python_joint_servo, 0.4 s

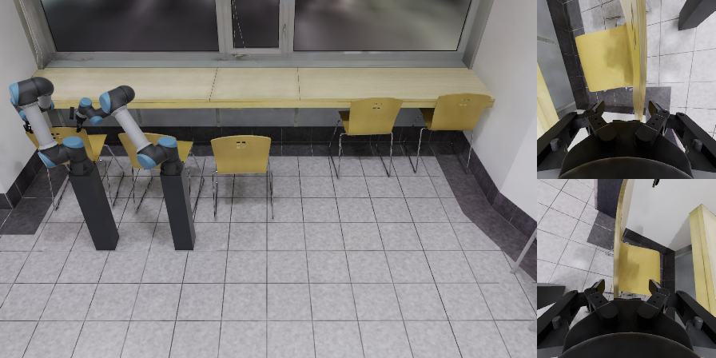R joints -130 -45 84 -161 -82 -54, 397 441 81, 23 50 -83, 91 18 37, 85. L joints -140 -70 115 -147 -99 134, 376 745 84, 28 2 -96, -96 9 -27, 85. Camera -2283 -935 1819, 77 0 -64, 0 -100 0
right.servo_j([-2.269, -0.788, 1.458, -2.814, -1.432, -0.936])
right.gripper.move(0.085)
left.servo_j([-2.436, -1.229, 2.003, -2.570, -1.734, 2.346])
left.gripper.move(0.085)

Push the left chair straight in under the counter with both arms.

right.servo_j([-2.287, -0.773, 1.426, -2.796, -1.424, -0.949])
left.servo_j([-2.456, -1.204, 1.972, -2.568, -1.730, 2.325])
